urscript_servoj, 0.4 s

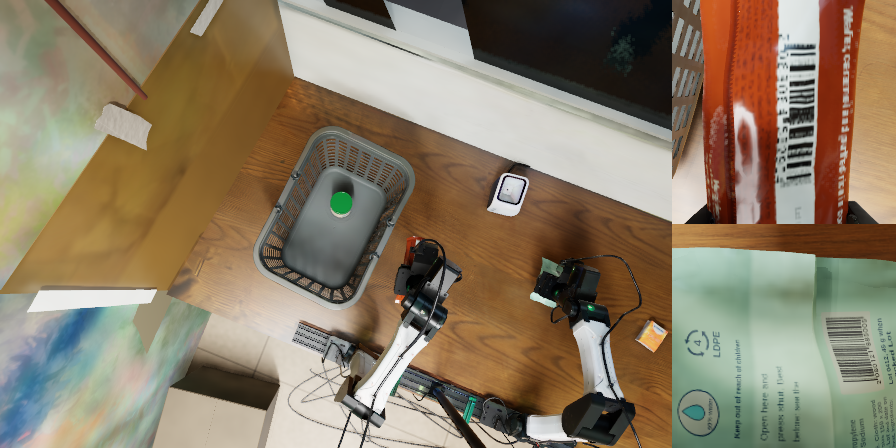R joints 7 109 77 -39 2 8, 421 -194 86, 32 -1 -95, 1 -100 1, 64. L joints -12 79 89 -80 -11 -21, 281 227 282, 36 14 -92, 20 -98 -6, 38. Camera 180 396 1390, 13 5 -99, 37 -93 0
servoj([0.1302, 1.9056, 1.3519, -0.6891, 0.0419, 0.1462]) # right
rq_move(86) # right
servoj([-0.2051, 1.3814, 1.5548, -1.4029, -0.1993, -0.3598]) # left
rq_move(154) # left

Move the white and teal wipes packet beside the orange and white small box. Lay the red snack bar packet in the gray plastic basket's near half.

servoj([0.0725, 1.8897, 1.3106, -0.6908, 0.0185, 0.0990]) # right
rq_move(114) # right
servoj([-0.0551, 1.3950, 1.6967, -1.4651, -0.1872, -0.2189]) # left
rq_move(160) # left
